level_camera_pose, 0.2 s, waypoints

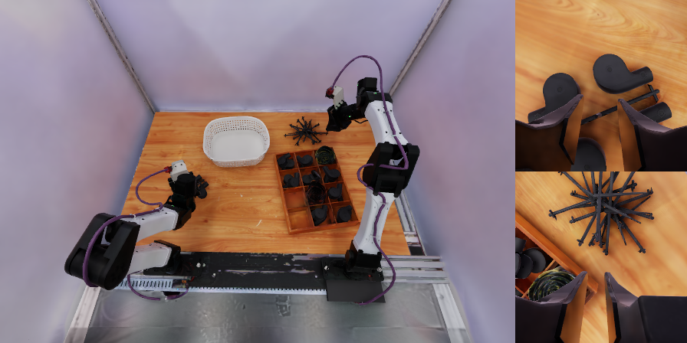R 284 706 632, -54 72 44, 64 2 76, 19. L -299 805 413, -33 47 82, 93 1 37, 33. Camera 853, -2 86 51, 100 2 0
R571676408446572544564502576019 L425701353467547582593501537033

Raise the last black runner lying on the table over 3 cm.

R571676408446572544564502576020 L425701353467547582593501537000
